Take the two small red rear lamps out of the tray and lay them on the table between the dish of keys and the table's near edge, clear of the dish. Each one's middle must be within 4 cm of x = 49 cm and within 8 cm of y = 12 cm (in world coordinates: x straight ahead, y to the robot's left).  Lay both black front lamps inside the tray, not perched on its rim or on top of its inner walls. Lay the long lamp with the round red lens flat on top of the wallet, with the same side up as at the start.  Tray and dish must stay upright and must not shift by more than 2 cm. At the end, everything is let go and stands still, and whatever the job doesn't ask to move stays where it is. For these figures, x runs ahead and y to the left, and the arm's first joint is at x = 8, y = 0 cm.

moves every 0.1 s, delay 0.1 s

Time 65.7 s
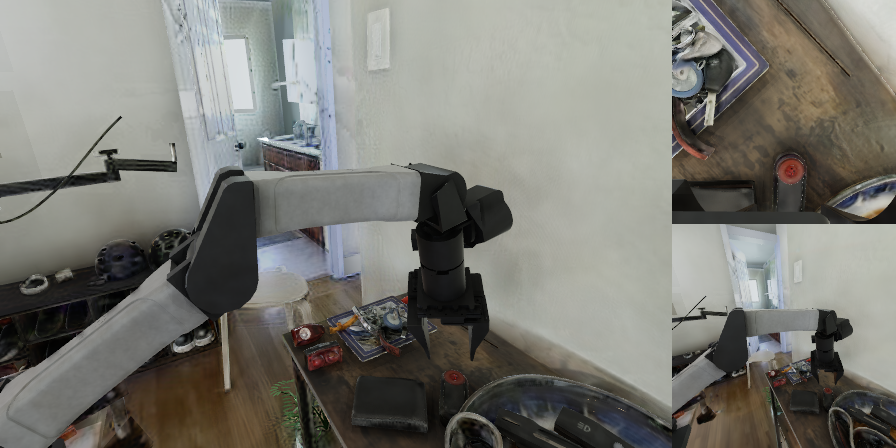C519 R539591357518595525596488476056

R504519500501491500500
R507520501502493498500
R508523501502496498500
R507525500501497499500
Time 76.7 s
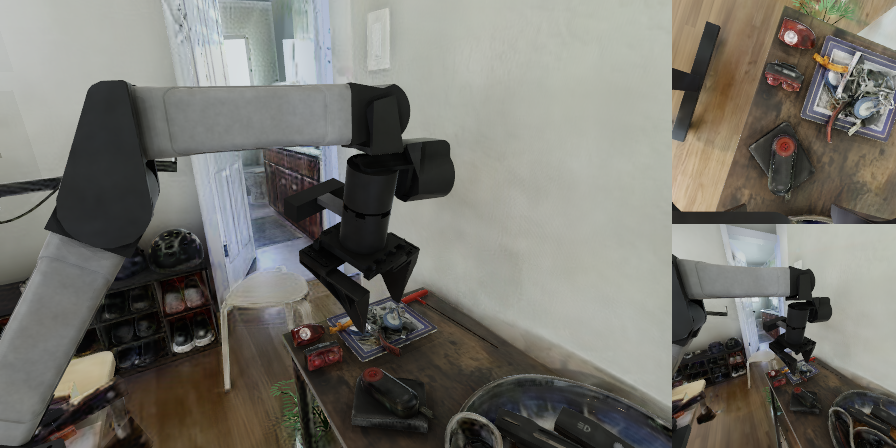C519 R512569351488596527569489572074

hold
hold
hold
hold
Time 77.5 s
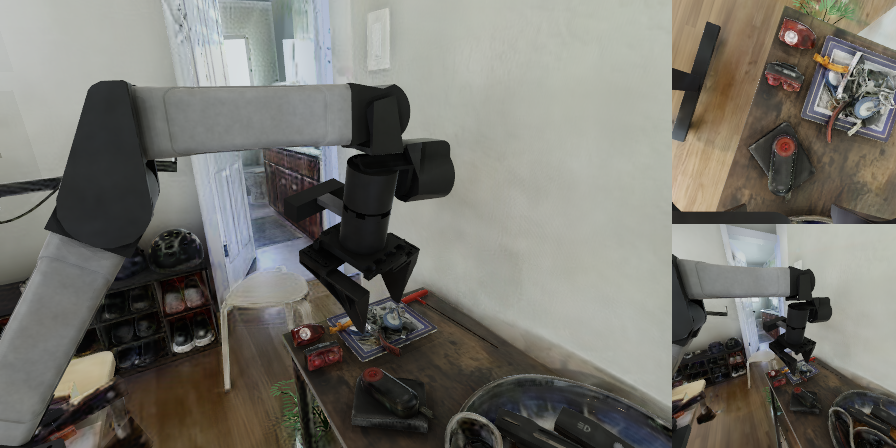C519 R512569351487596526569489572074

done
